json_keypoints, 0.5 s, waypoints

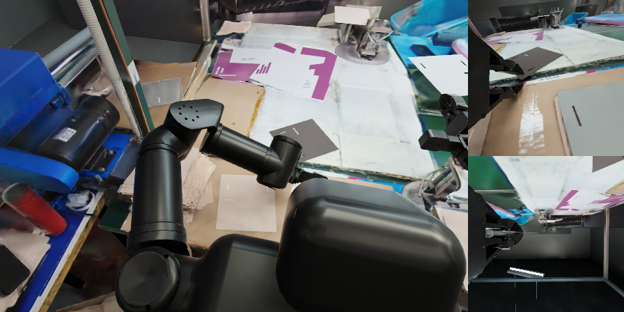R 656 -371 308, 99 13 0, 0 0 100, 2. L 543 14 25, 68 -18 -71, -68 19 -71, 21. Camera -64 100 802, 61 13 -78, 21 -98 0
{"right": {"points": [537.4, -386.9, 307.9, 656.4, -371.1, 296.8, 656.4, -371.1, 318.7]}, "left": {"points": [460.7, 35.9, 109.6, 528.7, 17.7, 10.3, 556.4, 10.1, 39.0]}}

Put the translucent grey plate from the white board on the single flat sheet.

{"right": {"points": [537.5, -387.0, 307.9, 656.4, -371.2, 297.7, 656.4, -371.2, 317.7]}, "left": {"points": [467.6, 34.7, 96.3, 535.1, 17.0, -3.4, 562.7, 9.5, 24.6]}}
